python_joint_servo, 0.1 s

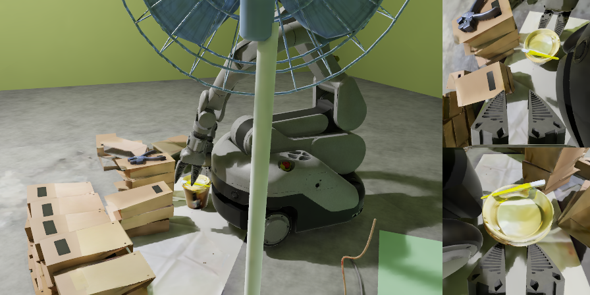R joints -38 -55 -72 -60 34 10 20, 322 -297 63, 30 42 -86, 81 -59 -1, 62. L joints -28 10 128 -83 -56 32 -3, 467 -74 224, 22 -27 -94, -95 14 -27, 61. Camera 862 1410 936, -33 -88 -34, -93 36 0
right.servo_j([-0.664, -0.966, -1.258, -1.052, 0.587, 0.182, 0.356])
right.gripper.move(0.062)
left.servo_j([-0.486, 0.179, 2.242, -1.446, -0.978, 0.562, -0.045])
left.gripper.move(0.061)

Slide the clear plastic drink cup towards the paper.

right.servo_j([-0.650, -0.955, -1.258, -1.070, 0.583, 0.153, 0.347])
left.servo_j([-0.480, 0.157, 2.251, -1.421, -0.959, 0.553, -0.066])
left.gripper.move(0.063)
